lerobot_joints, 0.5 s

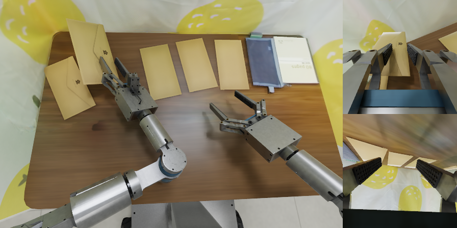R joints 78 -101 -96 -106 16 43 147, 447 -89 64, 77 35 -54, -41 91 0, 84. L joints 61 95 -9 -58 46 95 -76, 576 256 77, 85 49 -20, 31 -76 -57, 40. Camera 283 108 529, 25 -7 -96, -6 -100 6
{"right_j1.pos": 78.2, "right_j2.pos": -100.5, "right_j3.pos": -95.6, "right_j4.pos": -106.1, "right_j5.pos": 15.9, "right_j6.pos": 43.1, "right_j7.pos": 147.0, "right_grip.pos": 90, "left_j1.pos": 61.2, "left_j2.pos": 94.6, "left_j3.pos": -8.8, "left_j4.pos": -58.1, "left_j5.pos": 46.3, "left_j6.pos": 94.7, "left_j7.pos": -76.0, "left_grip.pos": 43}

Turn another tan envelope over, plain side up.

{"right_j1.pos": 78.2, "right_j2.pos": -100.5, "right_j3.pos": -95.6, "right_j4.pos": -106.1, "right_j5.pos": 15.9, "right_j6.pos": 43.1, "right_j7.pos": 147.0, "right_grip.pos": 91, "left_j1.pos": 60.0, "left_j2.pos": 92.3, "left_j3.pos": -4.5, "left_j4.pos": -60.5, "left_j5.pos": 45.2, "left_j6.pos": 96.6, "left_j7.pos": -55.4, "left_grip.pos": 38}
